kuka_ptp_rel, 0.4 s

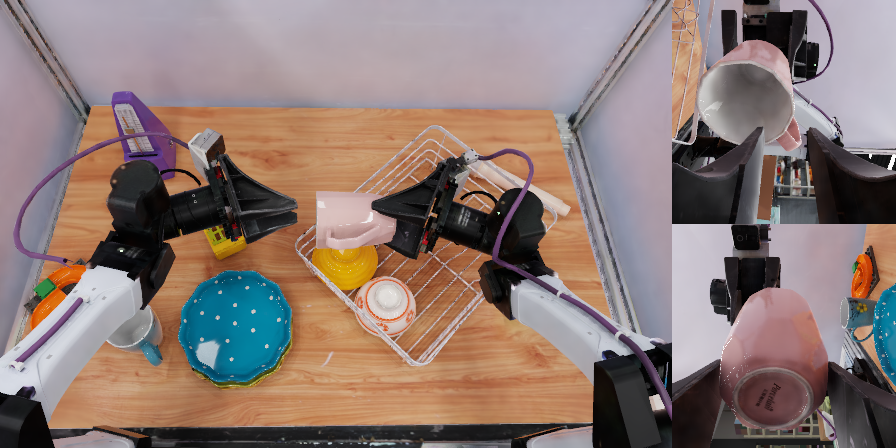R joints 14 88 45 45 -54 91, 329 -65 270, 37 93 0, 0 0 -100, 75. L joints -13 82 52 24 56 -86, 320 69 309, 36 -93 -5, 2 -4 100, 33. Camera -14 13 891, 47 -2 -88, 0 -100 2

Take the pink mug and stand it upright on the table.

R: PTP_REL {A1 -0.08, A2 0.19, A3 0.22, A4 -0.02, A5 -0.39, A6 0.00}
R: GRIP(34.5)
L: PTP_REL {A1 -7.30, A2 2.70, A3 2.51, A4 -0.22, A5 -7.53, A6 -0.62}
L: GRIP(33.8)
